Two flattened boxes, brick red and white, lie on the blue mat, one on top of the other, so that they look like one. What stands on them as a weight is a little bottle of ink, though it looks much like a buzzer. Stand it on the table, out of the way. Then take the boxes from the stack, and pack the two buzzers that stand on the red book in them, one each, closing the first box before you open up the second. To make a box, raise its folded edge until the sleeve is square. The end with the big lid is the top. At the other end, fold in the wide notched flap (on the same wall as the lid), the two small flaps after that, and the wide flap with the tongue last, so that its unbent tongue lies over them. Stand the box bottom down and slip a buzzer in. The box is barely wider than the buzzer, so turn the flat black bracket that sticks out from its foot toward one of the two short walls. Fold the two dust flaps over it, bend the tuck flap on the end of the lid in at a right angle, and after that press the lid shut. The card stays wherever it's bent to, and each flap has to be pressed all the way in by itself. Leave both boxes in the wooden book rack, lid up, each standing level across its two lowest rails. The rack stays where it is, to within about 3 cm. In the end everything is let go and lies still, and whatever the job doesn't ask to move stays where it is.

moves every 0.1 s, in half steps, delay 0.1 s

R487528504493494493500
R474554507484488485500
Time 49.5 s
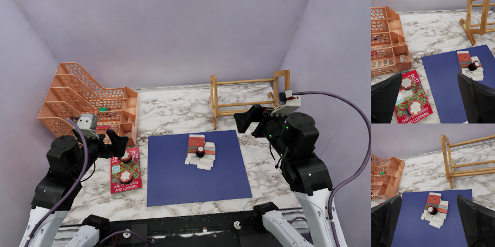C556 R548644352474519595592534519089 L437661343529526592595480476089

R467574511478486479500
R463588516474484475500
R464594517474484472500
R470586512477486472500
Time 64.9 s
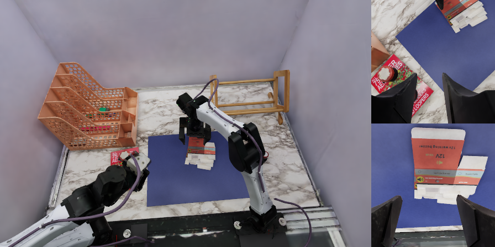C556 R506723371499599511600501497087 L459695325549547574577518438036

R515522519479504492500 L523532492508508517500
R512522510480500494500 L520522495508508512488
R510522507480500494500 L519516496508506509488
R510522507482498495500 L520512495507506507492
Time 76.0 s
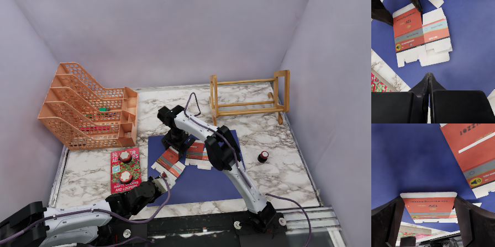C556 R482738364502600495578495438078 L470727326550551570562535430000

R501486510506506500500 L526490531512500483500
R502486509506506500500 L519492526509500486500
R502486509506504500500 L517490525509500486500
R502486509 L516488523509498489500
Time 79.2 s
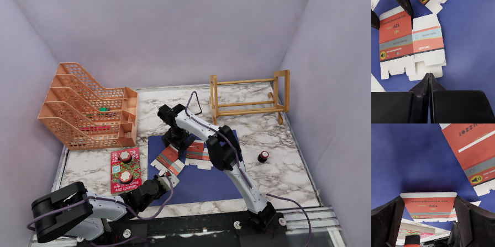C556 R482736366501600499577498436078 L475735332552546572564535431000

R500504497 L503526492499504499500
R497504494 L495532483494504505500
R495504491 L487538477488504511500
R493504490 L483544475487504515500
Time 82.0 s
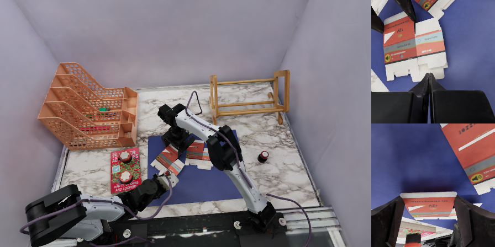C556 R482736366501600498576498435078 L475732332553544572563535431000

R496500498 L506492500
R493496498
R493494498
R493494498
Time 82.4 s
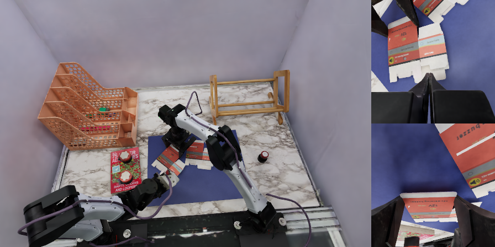C556 R482737366502600497576496436078 L476731332554543572563535431000

R493494498
R493494501
R494496503
R494494503
R496496501
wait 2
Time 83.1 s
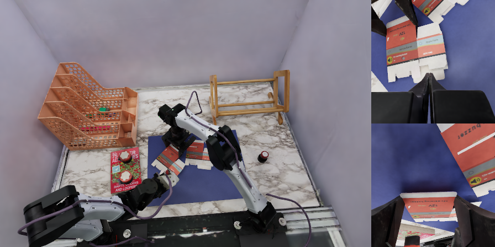C556 R482736366502600498576497436078 L476731332554543572564534431000

hold
L507512499
L514524498500504500500
L518530499
L523526501500506497500
L527516502502506493500
L524520500502506496500
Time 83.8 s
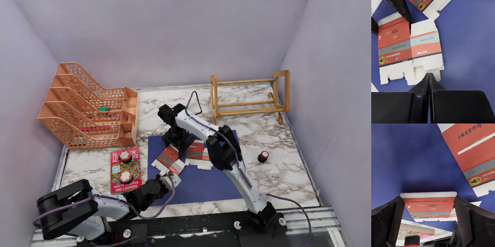C556 R482736366502600498577497436078 L477735332554544571563534430000

L509530492497506503500
L494536484493506510500
L485542478490506515500
L480546475488506517500
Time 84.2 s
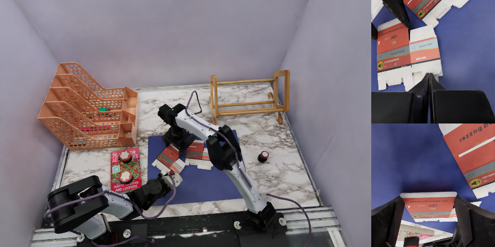C556 R482736367502600499577498437078 L480735334556541572564534431000

L476550474485506519500
L473554471485506522500
L469558469484506523500
L464562467482504525500
L464562467482504525500
L464562467482504525500
L464562467482504525500
L464564467482504525500
L464564467482504525500
L466562469482504525500
L466562469482504525500
L464562467482504525500
L466562469482504525500
R503500503 L466564469482504525500
R507500507 L466564469482506525500
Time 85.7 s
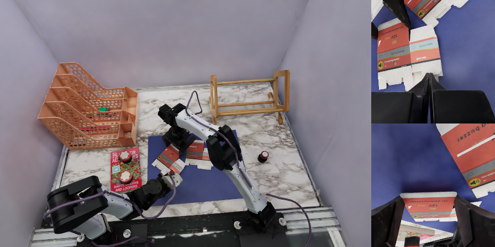C556 R483736366502600498577497436078 L480735333556541572564534431000

R508500509 L466564469482504525500
R504500504 L466564469482504525500
R504500504 L466562469482504525500
R504500504 L466564469482504525500
R504502504 L466564469482504525500
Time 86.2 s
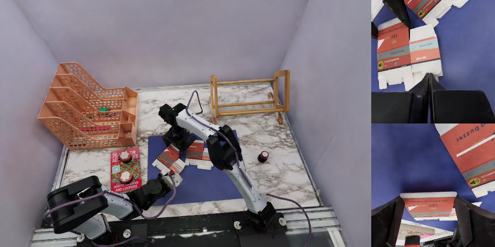C556 R483736366502600497576497435078 L480735333556541572564534431000

R504500504 L466564469482506525500
R504500504 L466562469482504525500
R504502504 L466564469482504525500
R504502504 L466562469482506525500
R504502504 L466562469482506525500
R504502504 L467564468482506525500
R503502503 L467562468482506525500
R503502503 L466564469482504525500
R503502503 L466564469482504525500
R503502503 L466564469482504525500
R501500504 L466562469482504525500
R503502503 L466562469482506525500
R503500503 L466562469482504525500
L466564469482506525500
R510492499 L466562469482506525500
R520482495499498499500 L466564469482504525500
R526474490 L467564468482504525500
R532462484499498496500 L466562469482504525500
R535454482 L466562469482504525500
R536448480500498494500 L466562469482504525500
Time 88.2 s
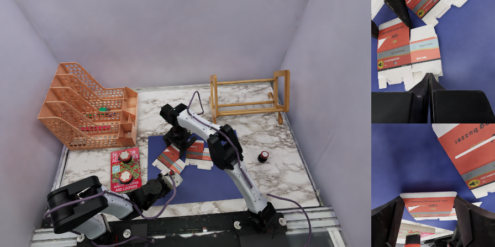C556 R483736366500600497575498434078 L480735333556542572564534431000

R539450477500496494500 L466560469484504523500
R539452477500494494500 L467560470484504523500
R538456476502494496500 L466560472484504523500
R535458476503492497500 L463562472482504525500
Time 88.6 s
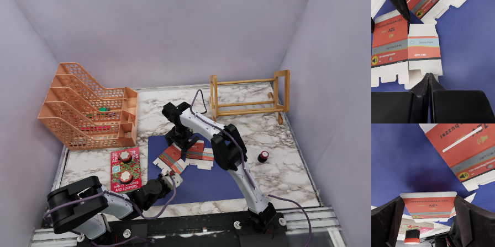C556 R486732365500600497574498433078 L480735333556542571564533431000

R536460472503492497500 L463562472483502526500
R534462472502490496500 L461562473483502526500
R528472477502490496500 L461560473485502525500
R522482480502490496500 L461560473485502525500
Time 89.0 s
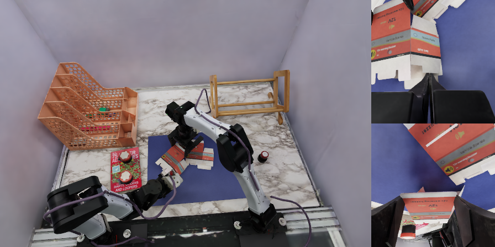C556 R490728362499600497574498432078 L480735333557542571563533430000

R525484480502490496500 L461560473485502525500
R525486477502490496500 L461562473485502525500
R523488478502490496500 L461562473483502526500
R521490481502490496500 L463560474485502525500
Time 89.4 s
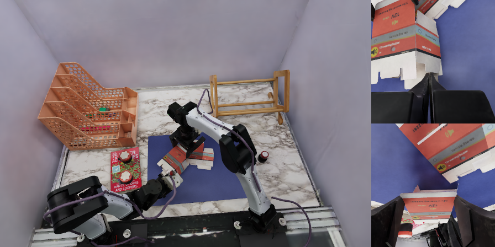C556 R492727360500600497574498432078 L480735333557542571563533430000

R516492485502490496500 L463558474485502525500
R513492488502490496500 L463558474484502523500
R512494489502490496500 L463558474484502523500
R512494489502490496500 L463558474484502523500
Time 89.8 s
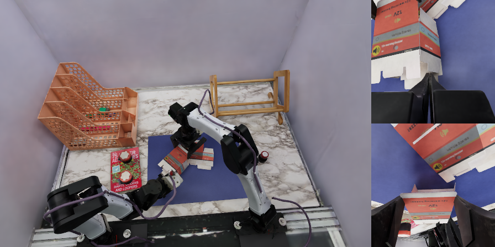C556 R493726359500600497574498432078 L480735333557542571563533430000

R510494490502492496500 L463558474484502523500
R510494493502492496500 L463558474484502523500
R507496496503496497500 L463558474485502525500
R507496499 L463558474485502525500
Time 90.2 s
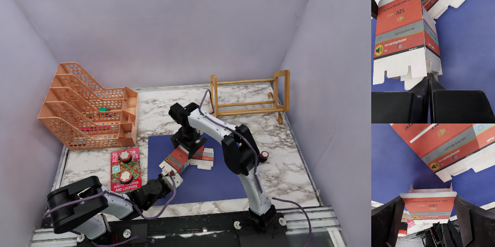C556 R493726358500600496576498435078 L480735333557542571563533430000

R506496500 L463558474485502525500
R501496504 L463558474485502525500
R501496504 L463558474485502525500
R500498503 L463558474485502525500
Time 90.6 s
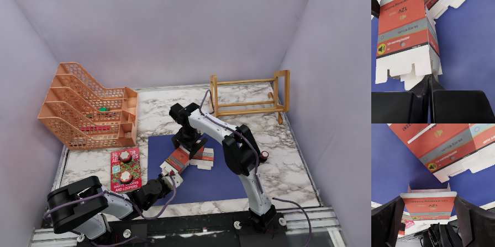C556 R494726358501600497576497436078 L480735333557541571563533430000

R500498503 L463558474485502525500
L463558474485502525500
L463558474485502525500
L463558474485502525500
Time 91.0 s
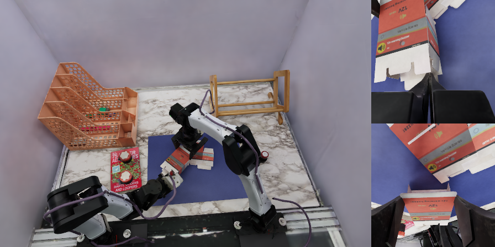C556 R495726358501600497576497436078 L480735333557541571563533430000

L463558474485502525500
L463558474485502525500
L463558474485502525500
L463558474485502525500
L463558474485502525500
R499498501500502500514 L463558474485502525500
R499498501500502500510 L463558474485502525500
R499498501500500500509 L463558474485502525500
R493498501 L463558474485502525500
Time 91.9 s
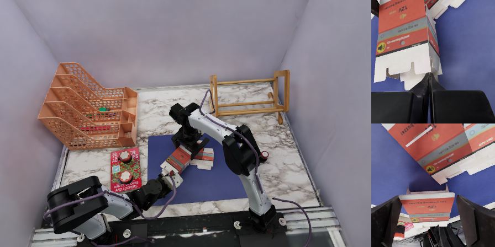C556 R496726358503600498576496435087 L480735333557542571563533430000

R490496501 L463558474485502525500
R490496501 L463558474485502525500
R490496501 L463558474485502525500
R490496501 L463558474485502525500
R491478502 L463558474485502525500
R493462504 L463558474485502525500
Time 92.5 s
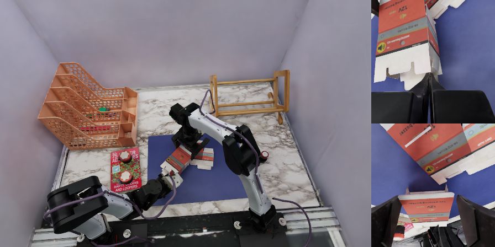C556 R496726358503600498576496435087 L480735333557542571563533430000

R493456498 L463558474485502525500
R495464488 L463558474485502525500
R486488464 L463558474485502525500
R475502447494500497500 L463558474485502525500
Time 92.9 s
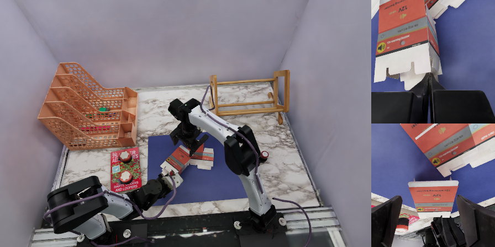C556 R494720360501600499576499435087 L480735333557542571563533430000

R470506446 L463558474485502525500
R471510448497502503500 L463558474485502525500
R479516460497504506500 L463558474485502525500
R483520470497504508500 L463558474485502525500
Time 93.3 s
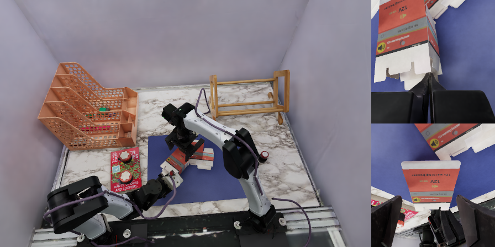C556 R489719352501600498577498436087 L480735333557542571563533430000

R477518478501504510500 L463558474485502525500
R478516482500502508500 L463558474485502525500
R481518482500500508500 L463558474485502525500
R484520482500500508500 L463558474485502525500
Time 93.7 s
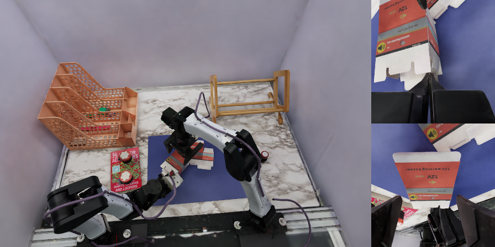C556 R487720350497600498576501435087 L480735333557542571563533430000

R488522481500500508500 L463558474485502525500
R485520478501500510500 L463558474485502525500
R484516482501500510500 L463558474485502525500
R488514487501500507500 L463558474485502525500
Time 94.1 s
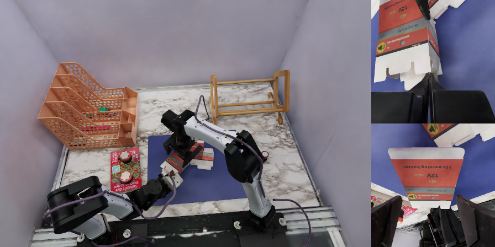C556 R486722348494600499576504435087 L480735333557542571563533430000

R490512493 L463558474485502525500
R495514494 L463558474485502525500
R498516491 L463558474485502525500
R499516490 L463558474485502525500
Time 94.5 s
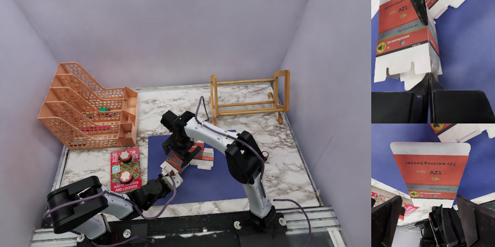C556 R485721348491600500576506435087 L480735333557542571563533430000

R499514490 L463558474485502525500
R499506493 L463558474485502525500
R499500499 L463558474485502525500
L463558474485502525500
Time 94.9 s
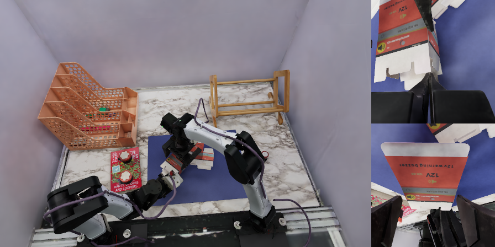C556 R484723346492600499576506435087 L480735333557542571563533430000

L463558474485502525500
L463558474485502525500
L463558474485502525500
L463558474485502525500
R504522499495500494500 L463558474485502525500
R506542495492500491500 L463558474485502525500
R510554502486500494500 L463558474485502525500
R514566509480500496500 L463558474485502525500
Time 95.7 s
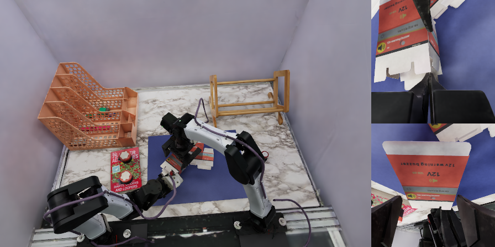C556 R484723346491600499576506435087 L480735333557542571563533430000

R511562509480498496500 L463558474485502525500
R512554508485498495500 L463558474485502525500
R511538506490498495482 L477532484491500514500
R506528503494498497482 L490506495497500506500
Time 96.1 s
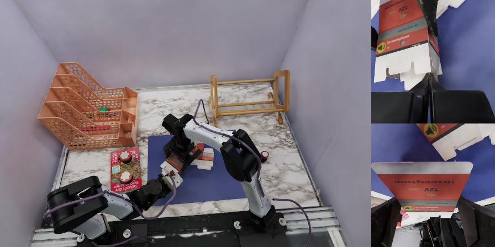C556 R485728347491599493576502435085 L480735333557542571563533430000

R506528503494498497486 L504482504503500497500
R507528502493498495489 L485476487501496499500
R507526502493498495489 L467468470501494499500
R507504505495498494489 L479446486503494494500
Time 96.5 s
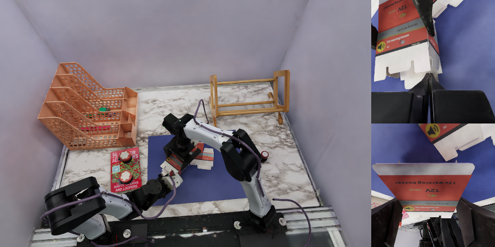C556 R485728347490599493576503435081 L480734332557543570562533429000

R504480504496498493490 L492430515506492492500
R507458513504500502490 L497440535499490490514
R509436522511502515490 L501442543493490487507
R513426526517506528490 L497434544488488475513
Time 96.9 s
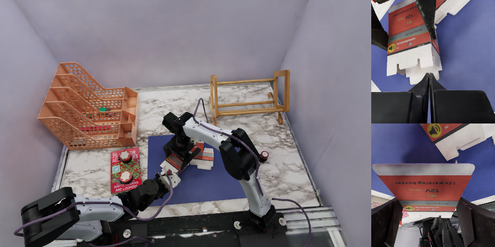C556 R485727347491599491577501436081 L479727331558542570564531429005

R513418529521508538490 L494430541486488467505
R506416530525508545490 L494428538482486462516
R494420532528508548490 L494428538479486460510
R487430533526508549490 L497426535478488458516
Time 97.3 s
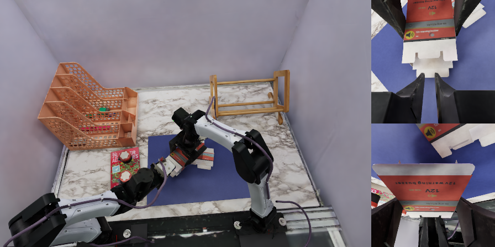C556 R489721350479598497573514433081 L477721336557542571572516432019

R486434532526510549490 L497424535479486457510
R484432536526510552490 L499424531479486457517
R483428538528512553490 L500422530480486458511
R480426537529512555490 L500420530482486457517
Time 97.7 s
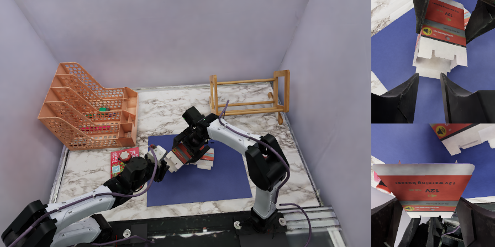C556 R491717352461592505565531431081 L475714341558542570578495438038

R482426536529512555490 L499416531482484457510
R479426533529512555490 L499418528483482455516
R479426533528510553490 L500420527486482458510
R478430532525508545490 L502430523493486466507
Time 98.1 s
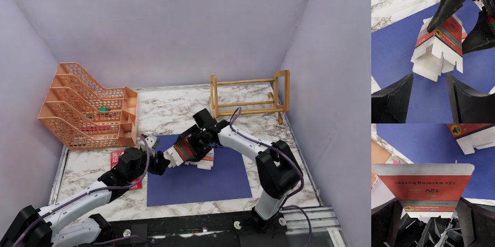C556 R491714354445582515553548431081 L474708344559541570581474447057

R478432529525506542490 L501434521496488469511
R481434526523506539490 L501436521498488472510
R485438522523506536490 L499436523500488473508
R486438521521506535490 L501432521502488473500
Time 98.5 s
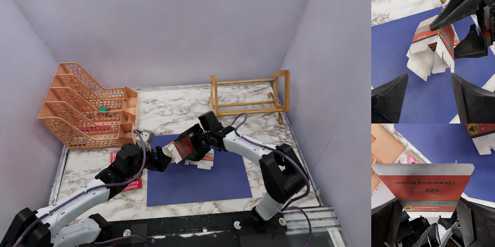C556 R491712356435573521544559432081 L474705345559541569580461455070

R485444522523504533490 L504444519500488476510
R484450521524502535490 L505454514497488476510
R484456521524502535490 L505464512495488477507
R485454519522502529490 L504466513499490482500
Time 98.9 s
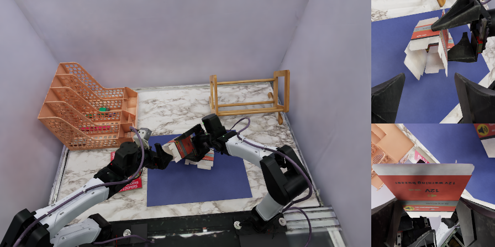C556 R490712357429566526536565434081 L475703345559541570578452461080

R485448519519502523490 L502464514503492486500
R487446518518502519490 L501464516507494490500
R490452515515502516490 L499464517510496490500
R491456511512500513490 L501462518512496492500
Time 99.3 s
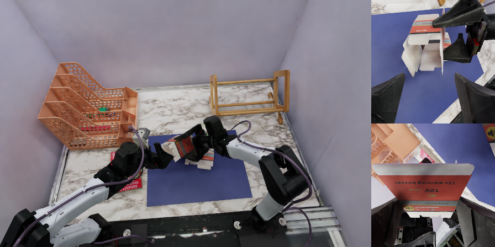C556 R489711358425560529532570436081 L475703345559541569577447466080

R493458510511500512490 L501462518513496493500
R494462508510500510490 L501462518513496493500
R495468507508500509490 L502466517513496493500
R497478506505500506490 L499472514512498495500
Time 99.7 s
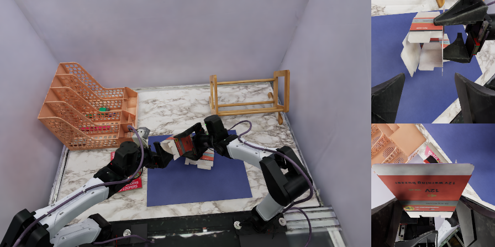C556 R489708359423556531529573438081 L475702345559540570577446465080

R497492503 L500480508507498496500
L498488507
L500494503
hold
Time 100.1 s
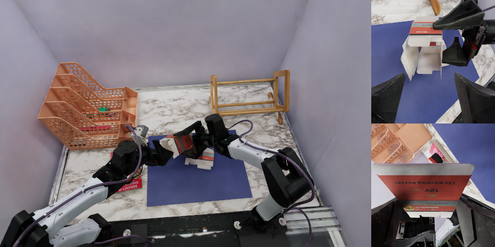C556 R488705359422554532527575440081 L475698347560536572576446464080

L499504499
L499504499
L499504499
L499504499
L499504499
L499504499
L500504497
L499504499
L499504499
L500504497
L500504497
L500504497
L509514516499500499500
L520524533499500496500
L527530546497500494500
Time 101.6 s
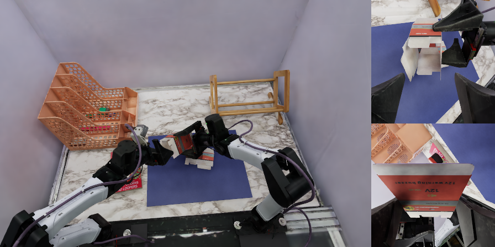C556 R488705359422554532527575440081 L476699347559536572576446464080

L529530552498500491500
L514522539500502492483
L500518527505504493483
L499512525506504495478
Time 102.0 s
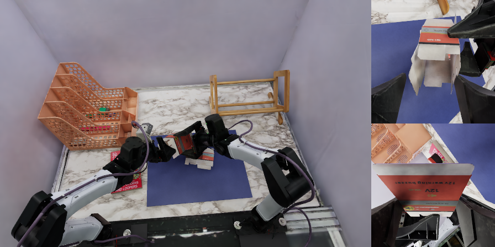C556 R488706359422554532527575439081 L478706353559539571576444468070

L500514533507502496489
L509522536506502500489
R499496499 L517520539506502500495
R499494499 L514510530506502500500
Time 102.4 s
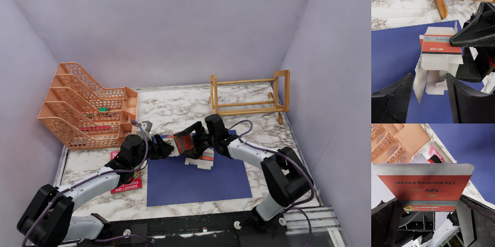C556 R489706359423555532528574439081 L478708357560537571575443467052

R499492499 L512500522507502499500
R495490494 L505496514507502499500
R493490493501496504490 L504496513507502499500
R493490493501496504490 L482500492504502502500
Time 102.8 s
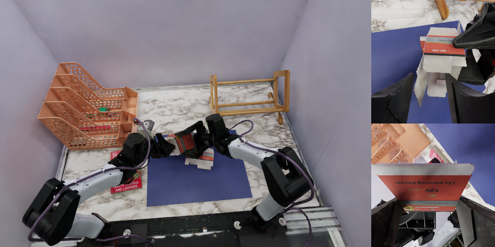C556 R490707361424556533527574438081 L479709359560537571575443467050

R493490493501496504490 L460504472503502503500
R495490494 L448508458503502506500
R496492496 L435498454500502506500
R501496507 L438494457495506507500
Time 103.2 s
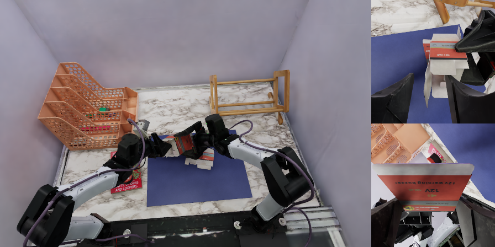C556 R489706359422555530528574438081 L474705358559533574575443466050

R505498512504506499490 L451486488491508508500
R505498512504506499490 L464484511488508508500
R505500512503506497490 L489488529486510508500
R505500509503506497490 L506488538488512505500
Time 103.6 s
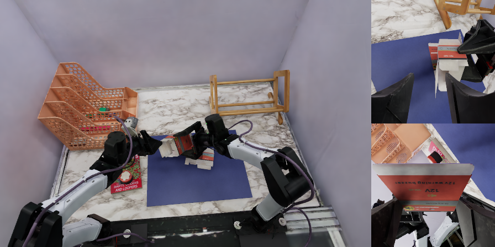C556 R488706359421554530527574439081 L466698360557532575576444467050

R505502509 L528510534490510504500
R504500504 L543528529493510501500
R503500503 L540550496493506501500
L532558470493504498500
